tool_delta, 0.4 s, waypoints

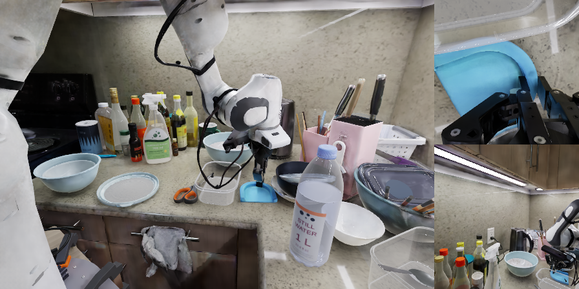R 144 381 653, 5 99 13, 35 -14 93, 16. Camera 400, 0 36 93, 100 0 0

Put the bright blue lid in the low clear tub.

R493468488499501497484
